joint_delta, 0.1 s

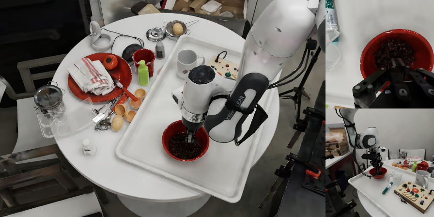R joints 16 40 -3 -125 3 168 -6, 529 116 72, 3 0 -100, -28 96 0, 6. Camera 321 713 1148, 26 -51 -82, -89 -45 -1

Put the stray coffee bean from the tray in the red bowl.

R501527502526515499520494
